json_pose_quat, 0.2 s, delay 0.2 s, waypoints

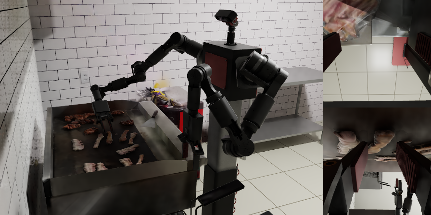R 581 -230 29, -5 89 -45, -100 -6 -3, 36. L 376 464 135, 2 -1 -100, 1 -100 1, 86. Camera 845 1408 756, -32 -88 -34, -94 35 0
{"right": {"position": [0.581, -0.230, 0.029], "rotation": [0.368, -0.626, 0.577, 0.375], "gripper": 0.036}, "left": {"position": [0.376, 0.464, 0.135], "rotation": [0.004, 1.000, 0.004, 0.009], "gripper": 0.086}}

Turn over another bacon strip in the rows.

{"right": {"position": [0.584, -0.230, 0.052], "rotation": [0.406, -0.683, 0.509, 0.330], "gripper": 0.037}, "left": {"position": [0.375, 0.463, 0.134], "rotation": [0.005, 1.000, 0.004, 0.009]}}
